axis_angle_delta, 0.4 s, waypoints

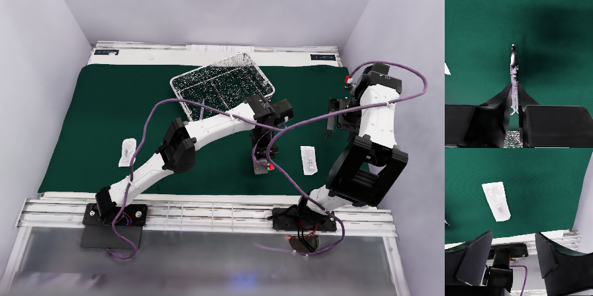R 236 -405 147, 18 -2 -98, -17 -99 -1, 64. L 244 -189 35, -17 -22 -96, -5 98 -22, 9. Camera -185 -47 869, 45 1 -89, 3 -100 0

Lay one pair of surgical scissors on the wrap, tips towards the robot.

right rotation: 0.50 0.87 0.00 0.1; gripper: 6.4
left position: -1.6 0.1 -1.1; rotation: 0.27 0.90 -0.35 4.3; gripper: 0.0
